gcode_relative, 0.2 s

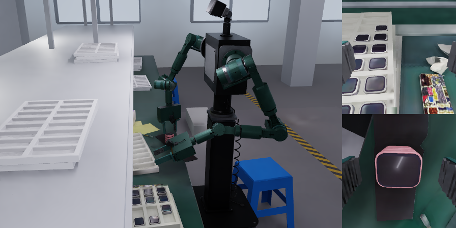R 237 -174 92, -2 6 -100, 91 42 0, 71. L 358 467 241, 92 0 -40, 0 -100 1, 80. Camera 435 1775 920, -10 -93 -34, -99 10 0

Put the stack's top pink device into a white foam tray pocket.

T1 G91 G1 X0.2 Y1.4 Z-10.5 A0.0 B0.0 C0.0 S70.1
